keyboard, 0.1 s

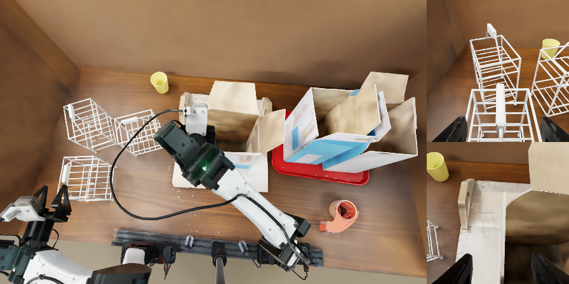R -44 593 243, 3 68 73, 100 -2 -2, 45. L -475 642 66, -3 22 97, 100 0 3, 56. Camera 924, 0 95 32, 100 0 0

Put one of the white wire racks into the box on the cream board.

R> a1 f4 k1 L> x1
